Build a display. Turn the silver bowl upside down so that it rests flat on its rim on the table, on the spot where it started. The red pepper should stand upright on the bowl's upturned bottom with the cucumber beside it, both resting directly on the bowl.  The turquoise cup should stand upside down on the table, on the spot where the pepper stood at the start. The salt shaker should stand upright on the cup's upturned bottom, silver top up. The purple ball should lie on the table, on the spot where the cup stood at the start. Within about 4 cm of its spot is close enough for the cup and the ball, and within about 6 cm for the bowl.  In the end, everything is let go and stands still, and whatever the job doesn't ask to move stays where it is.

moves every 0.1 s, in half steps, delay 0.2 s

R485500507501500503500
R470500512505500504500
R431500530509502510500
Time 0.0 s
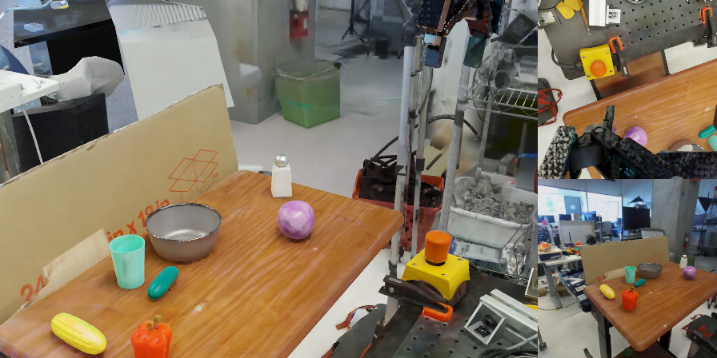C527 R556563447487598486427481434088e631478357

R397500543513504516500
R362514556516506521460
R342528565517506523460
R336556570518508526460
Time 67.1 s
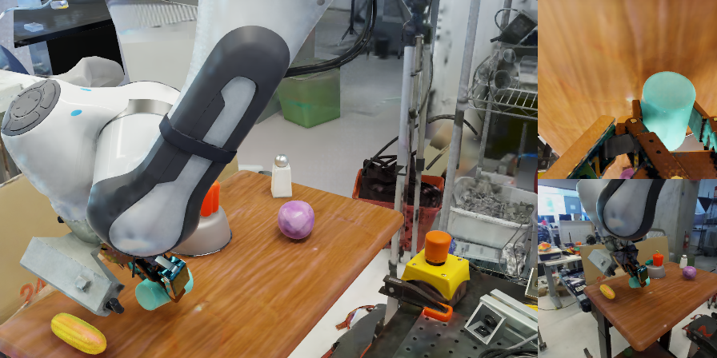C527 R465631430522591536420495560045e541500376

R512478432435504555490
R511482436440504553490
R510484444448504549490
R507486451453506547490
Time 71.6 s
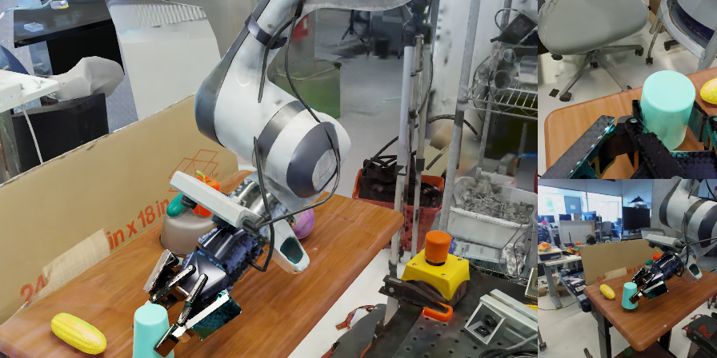C527 R463631402436554445435500576045e561496418

R496522500
R493520502
R492518504
R492514504
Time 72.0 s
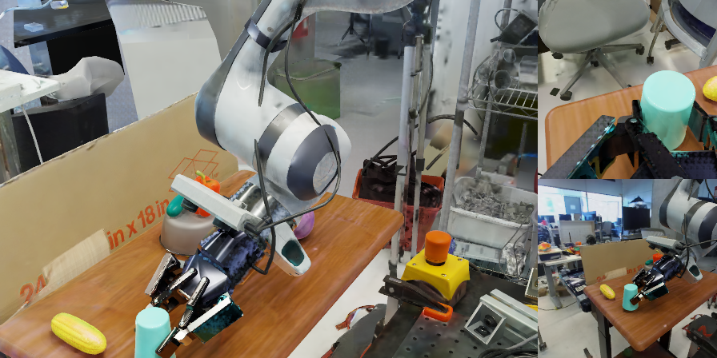C527 R464632402436554445435500576045e561497418

R492512504500502500532
R492512504500502500532
R492512504500502500532
R493510502500502500523
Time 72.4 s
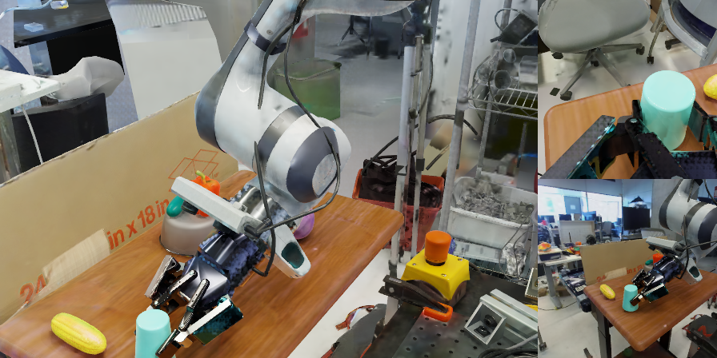C527 R464633402436554445435500576045e560497418

R499500504502500501513
R505488508503500499505
R517466517
R531444526
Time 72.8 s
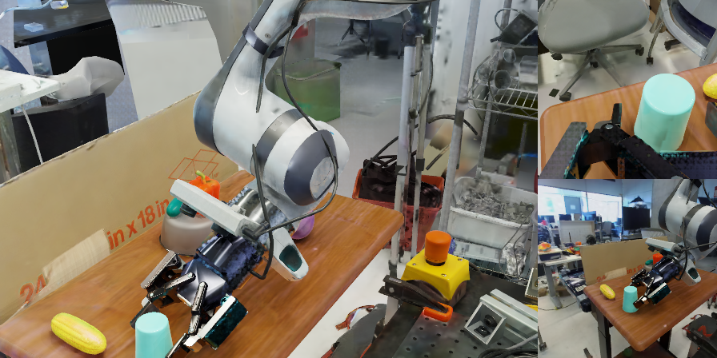C527 R463634402436553445435500576077e560498419

R550428550510490495500
R572418565515482493500
R592428591528468487500
R606442607537458482500
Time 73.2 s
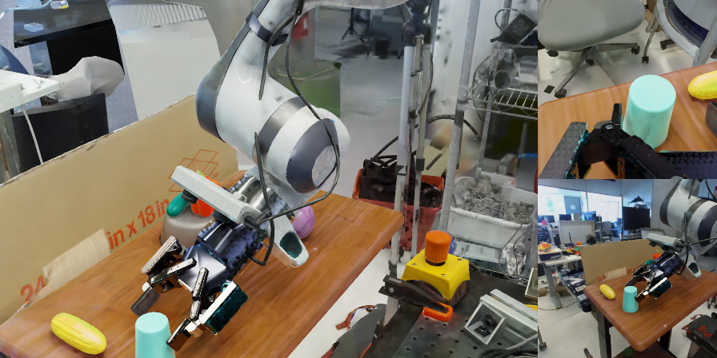C527 R463630408436555446434496575077e562495417

R615462623546448479509
R614474631551444476509
R608484640556440476507
R605488643558440476500
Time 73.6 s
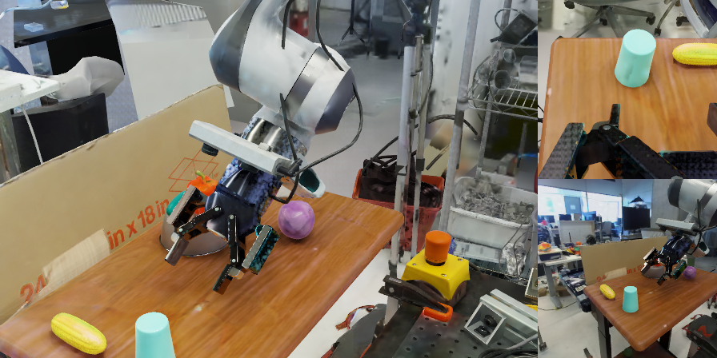C527 R474624423449567447421487560080e568489414

R602492644558438475500
R600494645558438475500
R597494647560436475500
R596496650561436478500
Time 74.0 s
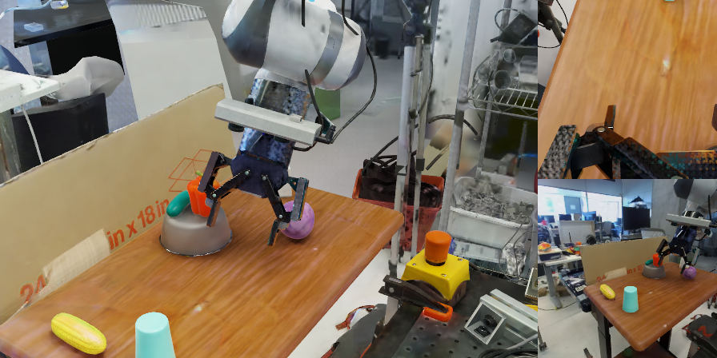C527 R490623449474588461404483524086e571487413

R589498639558440481500
R582500626553444483500
R565498594542456485500
R552498568532466488500e498494489
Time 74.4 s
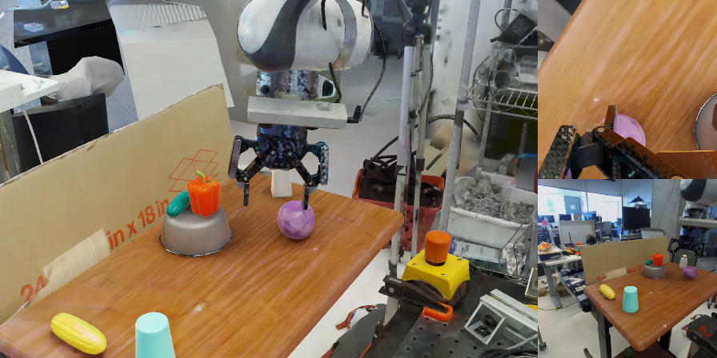C527 R503624471492598484401491490086e572487413

R534500536518478492500
R522500515511486493500
R516500502506490496500
R516500502506492496500
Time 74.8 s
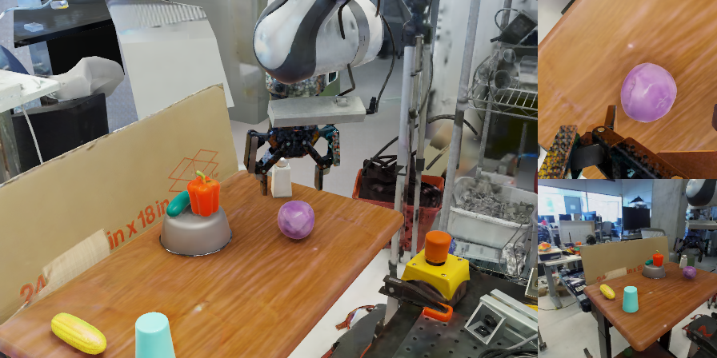C527 R508624482498600498403498474086e571487412

R518500502505494498500
R518500502505496498500
R517500500
R511498498
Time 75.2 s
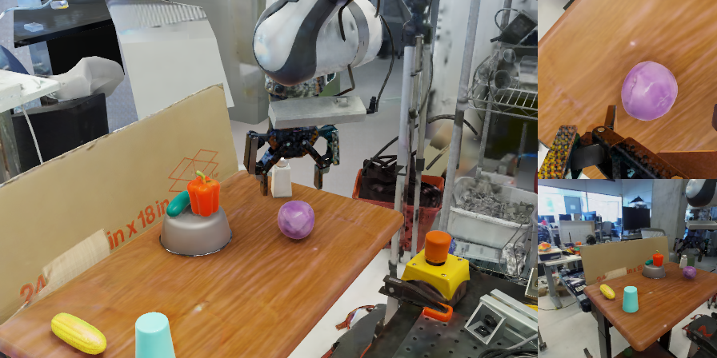C527 R508624482499600499404498472086e571487412

R508494496
R503492497
R503492499
R501494498
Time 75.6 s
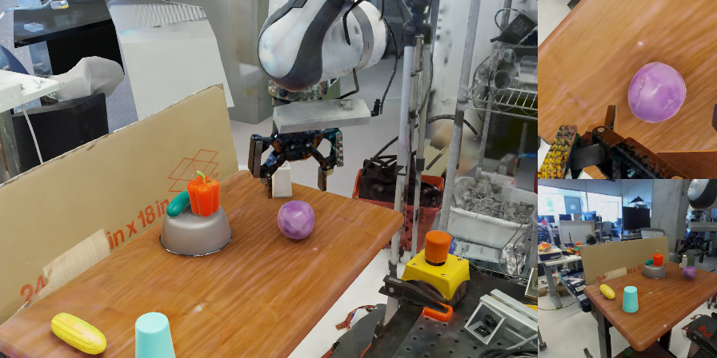C527 R510625482500600500404500470086e571487412

hold
hold
hold
hold
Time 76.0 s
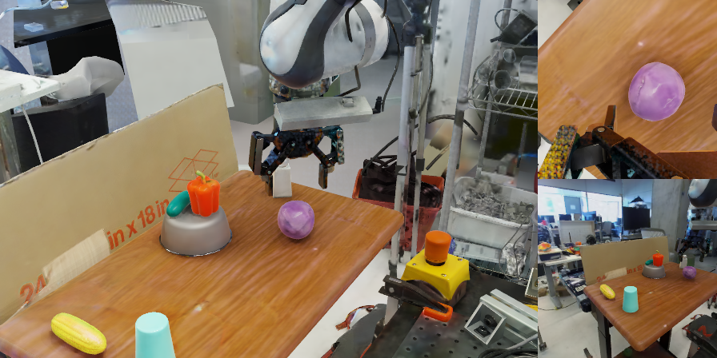C527 R510624482499600501404500470086e572486411

hold
R499510502
R499520502
R499544502
R497566503
R495580502
R494584504
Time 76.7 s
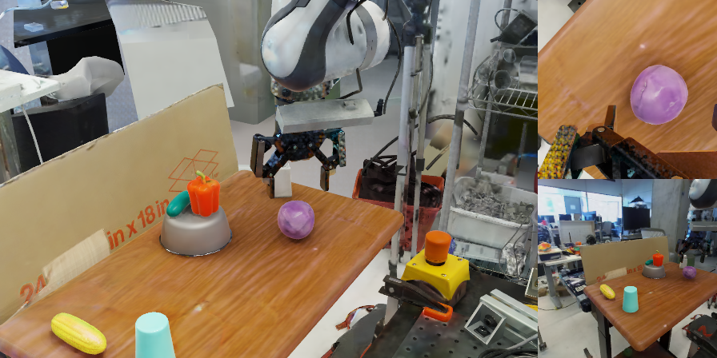C527 R511625482500600500404500471086e571487412

R492566505
R491548507
R488526509
R488514510
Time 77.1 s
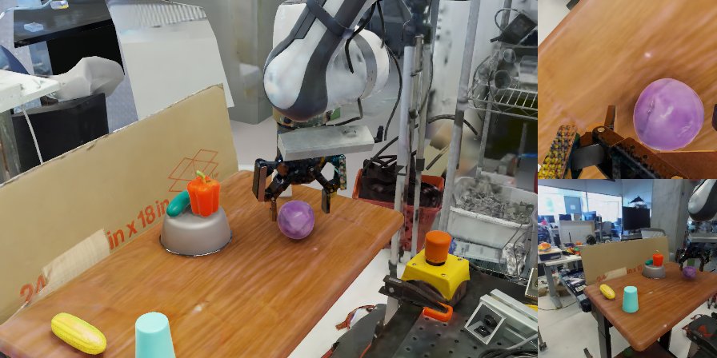C527 R512635481500600500404500470086e568490415

R487508512
R488508510
R488508510500500500460
R488508509500500500460
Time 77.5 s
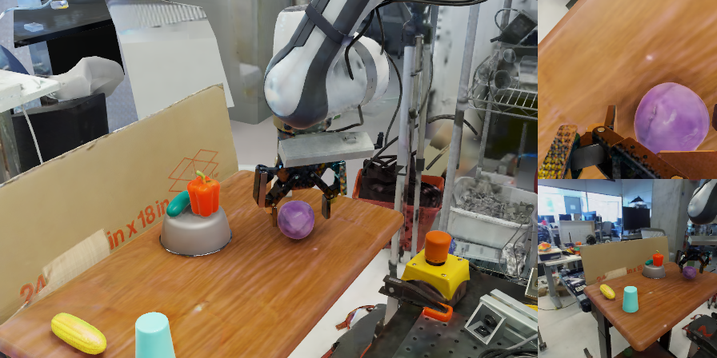C527 R512637481500600500404500470086e567491416

R491508507500500500460
R494508504498500499460
R497504501498500499460
R498502499498500499460
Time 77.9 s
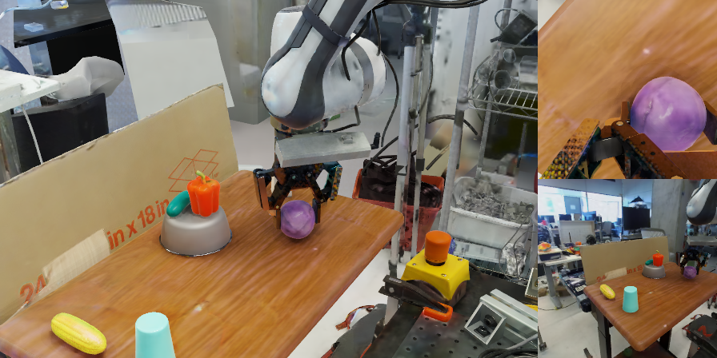C527 R511638482500600501404500470059e566492417

R501490496498500499460
R504482495498500499460
R501452492498500499460
R499422491
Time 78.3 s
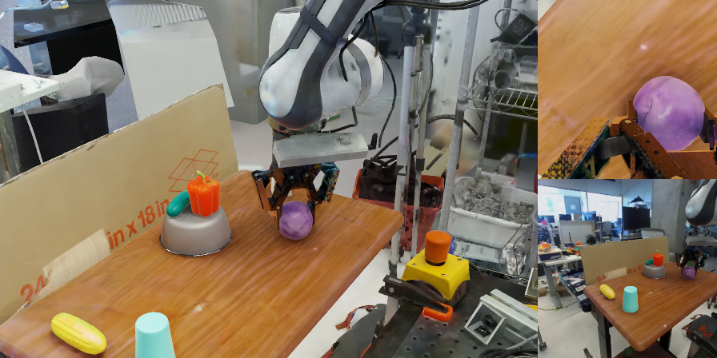C527 R510638483499600501404499471053e566493418

R493378485
R488342481
R470338466
R452348450
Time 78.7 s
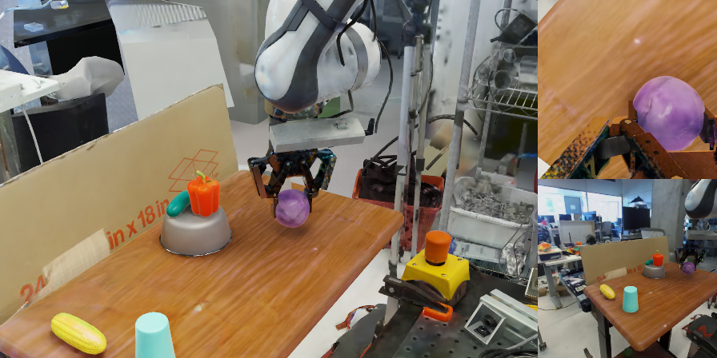C527 R508630483499600500404499471053e568490415

R419392430
R393430414
R369466405
R357488403
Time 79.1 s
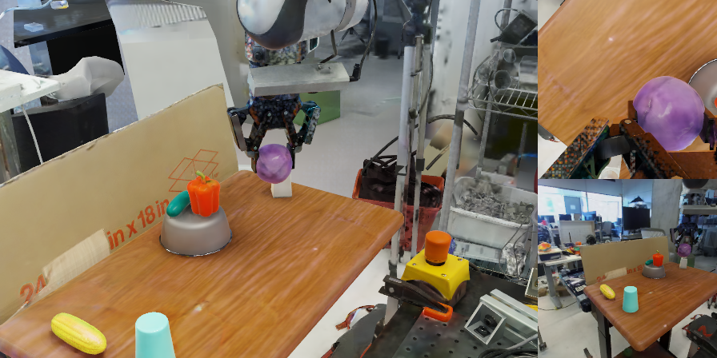C527 R499610478498600500404498471053e573483407

R354512410
R355530419
R366562429
R374586437
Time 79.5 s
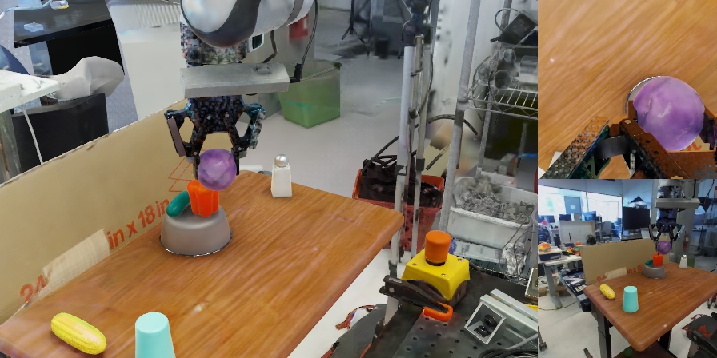C527 R478607463498600500404498471053e566485404

R388608446
R395622455
R412612468
R425598477
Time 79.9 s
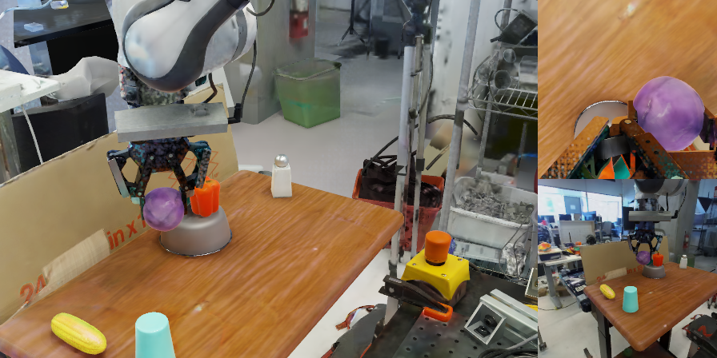C527 R460619452499600499404499471053e554494406

R448566490
R465538498
R478512502
R486498503
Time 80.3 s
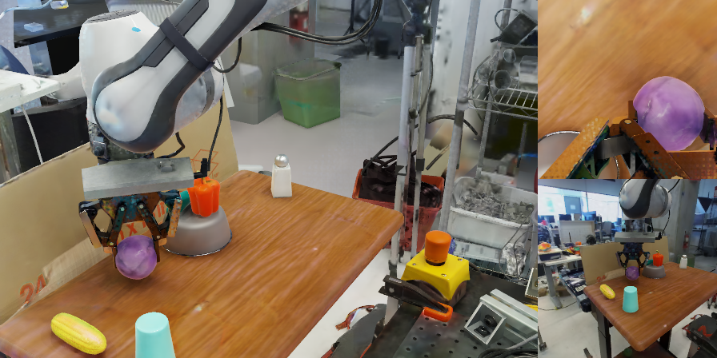C527 R452633448500600498404500471053e545505408

R489492500
R494492500
R496494499
hold
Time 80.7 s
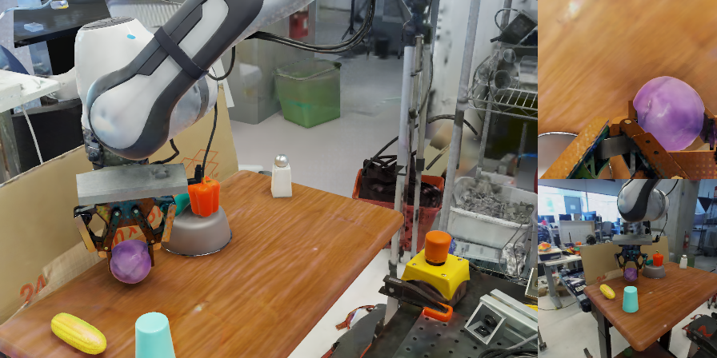C527 R449635448499600498404499471053e543507409

hold
hold
R504498501
R504498501
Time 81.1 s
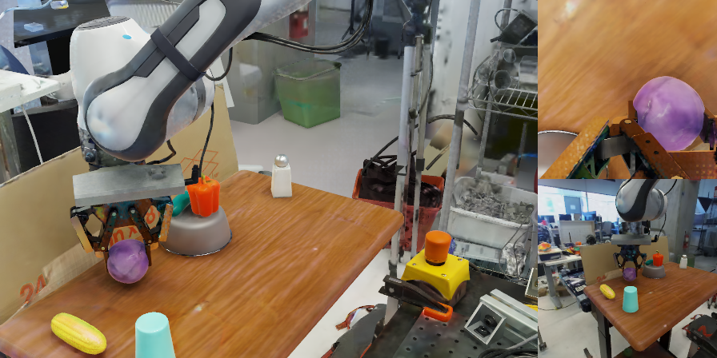C527 R449635448500600500404500470053e542508408

hold
R503498497
R501498496
R501498496
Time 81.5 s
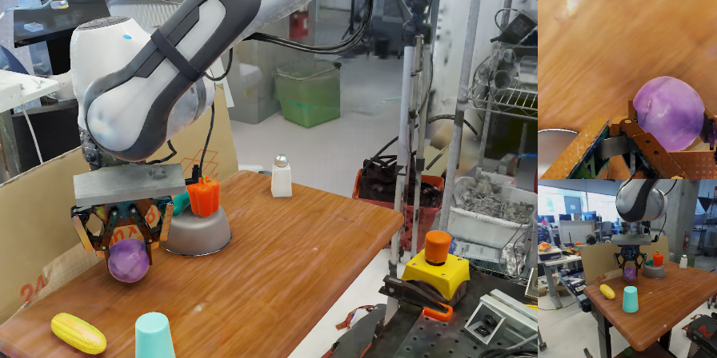C527 R449635448500600500404500471053e542507408

R501498496
R503498497
R503498497
R503498497
R503500497
R503500497
R503500497
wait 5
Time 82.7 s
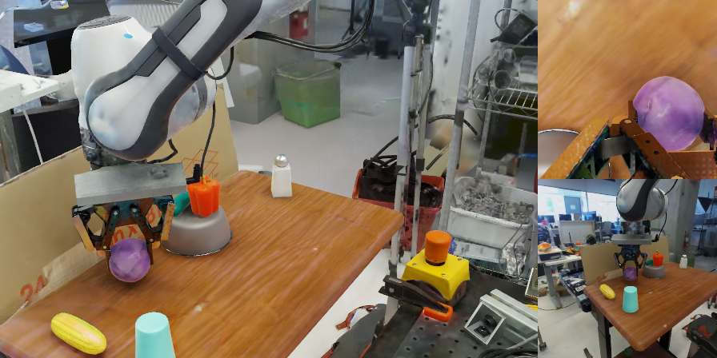C527 R449635448500600500404500471053e543507408

R498506499
R496510500
R495516502
R492520504
R492522504
R492524505
R492522505
R492518505
R492516505500500500529
R492514505500500500529
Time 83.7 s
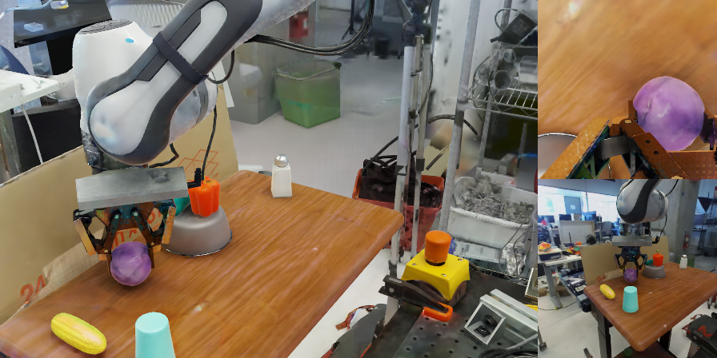C527 R450636448500600500404500471053e542507408

R490502505500500500529
R489488507500500500520
R491454507500500500511
R495426507
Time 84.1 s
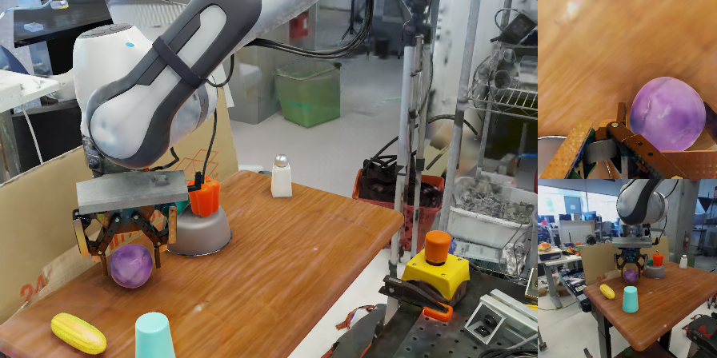C527 R450637448500600500404500471074e542508408

R505384508
R517352511499502497500
R535340526497502497469
R551342540497504497469
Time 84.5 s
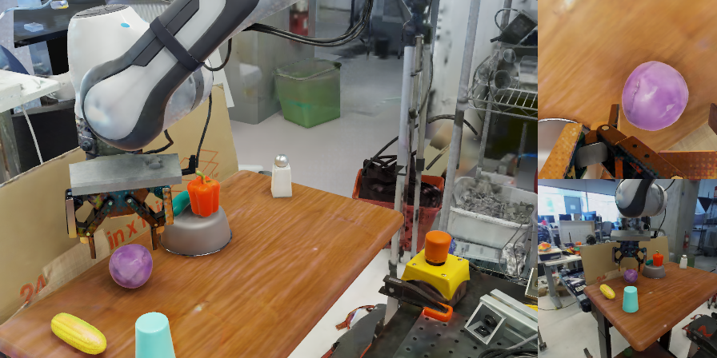C527 R447629450498600501404499471081e544505407

R578378567495504496473
R597412585495502496483
R616454607492500497492
R629480618492500497500
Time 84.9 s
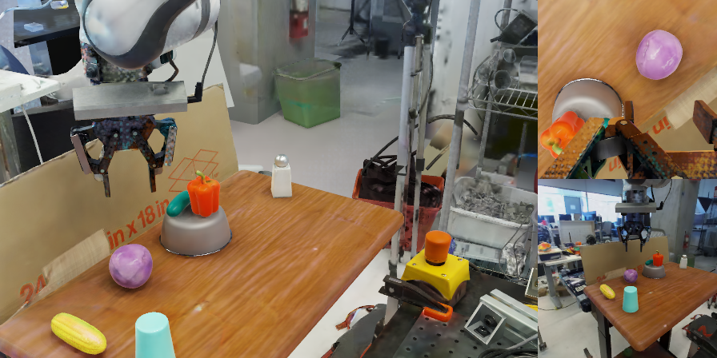C527 R452607458499600503403499474054e552496406

R634494622492498497500
R634496622492498499500
R629494620494498500500
R625490618493498502500
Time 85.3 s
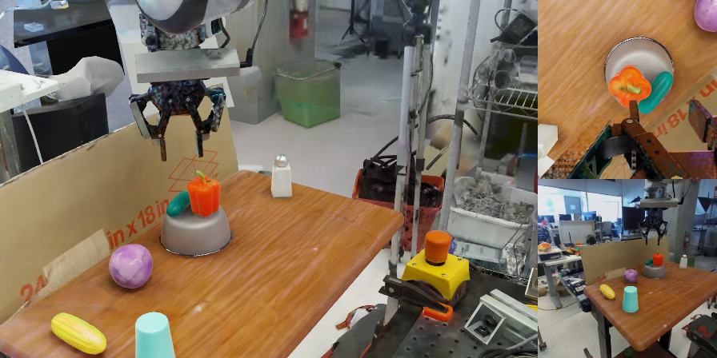C527 R469604479500600503403501476050e558494411

R618490618493498502500
R614492619492498504500
R599514609494498504500
R584538601495498502500
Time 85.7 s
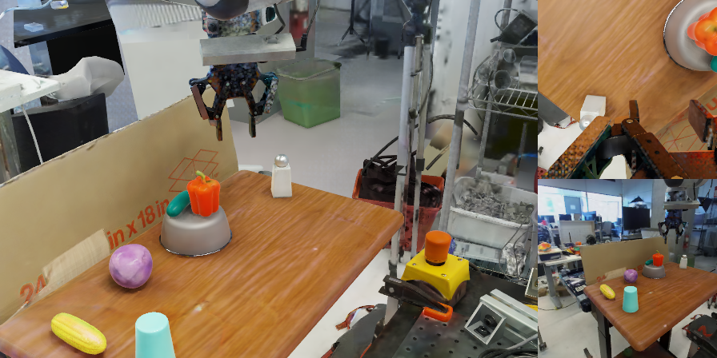C527 R488604500501600503403502477050e564494417

R558570579493498502500
R535592562495498502500
R512588543496498505500
R500576530496498505500
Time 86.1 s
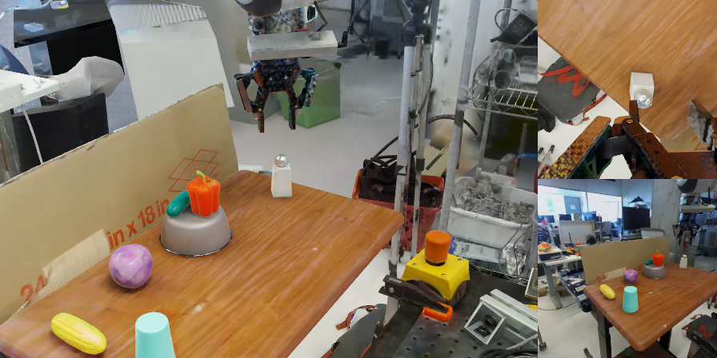C527 R504609514502600502402502479050e567496423

R493542519496496505500
R489516513498496506500
R490498511498496506500e489508500
R491492507498496506500
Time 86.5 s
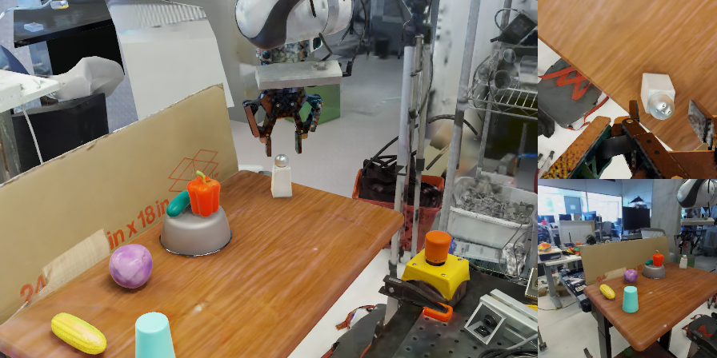C527 R506621518502600501402502480050e565502428

R493492506
R494494504
R495496502
hold
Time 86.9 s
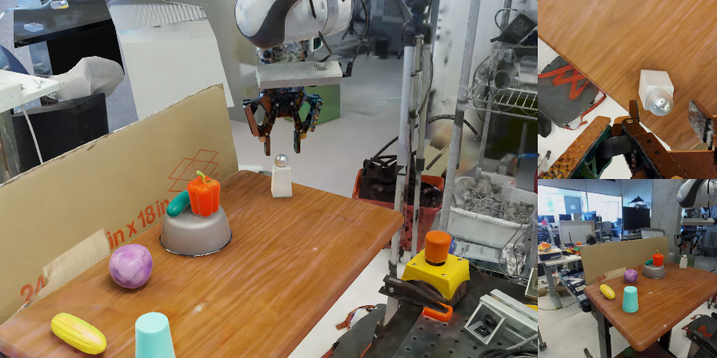C527 R505621519500600501402500479050e565503428

hold
hold
hold
hold
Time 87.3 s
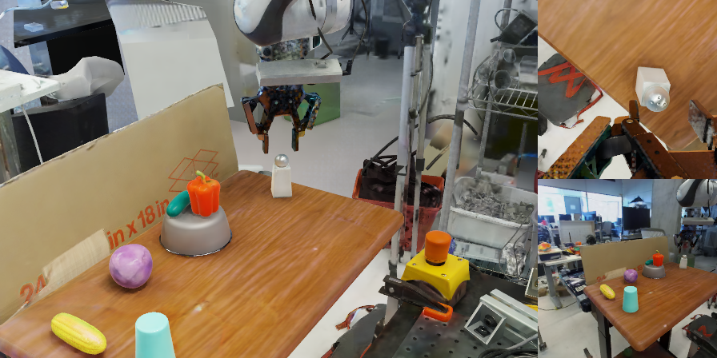C527 R504620519499600501403499478050e564503428

hold
hold
hold
hold
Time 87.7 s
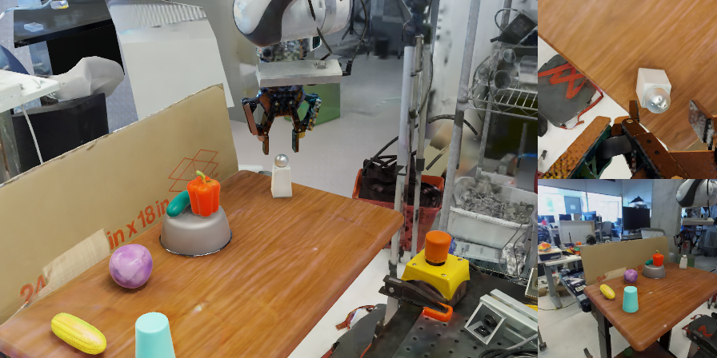C527 R505621519499600500403499478050e564503428

hold
R500510500500502500500
R500518500500504500500
R500536500500510500500
R501552503500514500500
R499560504503516499500
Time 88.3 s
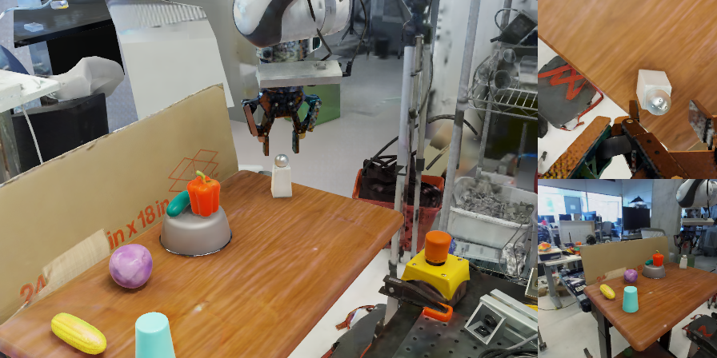C527 R505622519500600499402499478050e564504428

R497562509504516500500
R493548508506514500500
R492532510506512502500
R492516510506508502500
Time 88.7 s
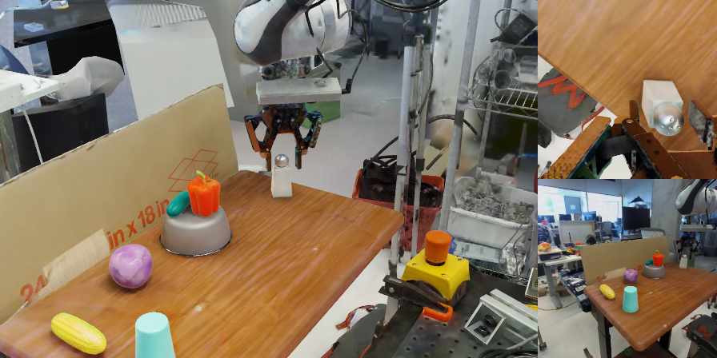C527 R506628518501600498402500482050e562507430

R492504510506508502500
R493500508504506501500
R493500508504506501500
R493500506504506501460
